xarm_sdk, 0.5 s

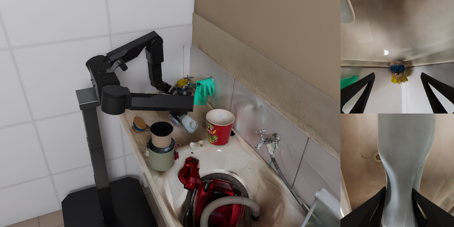R 472 31 235, 37 4 -93, 91 20 37, 50. L 501 292 310, 74 27 -62, -34 94 -1, 99. Camera -212 -1445 1393, 31 76 -56, 93 -38 0
right.set_servo_cartesian([471.9, 31.4, 235.4, 158.4, 2.0, 101.3])
right.set_gripper_position(427)
left.set_servo_cartesian([500.6, 292.1, 309.5, -179.4, 52.0, -159.4])
left.set_gripper_position(839)

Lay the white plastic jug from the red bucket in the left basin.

right.set_servo_cartesian([469.7, 45.6, 207.4, 157.7, 2.8, 102.0])
right.set_gripper_position(91)
left.set_servo_cartesian([500.7, 292.0, 309.5, -179.5, 52.0, -159.6])
left.set_gripper_position(843)
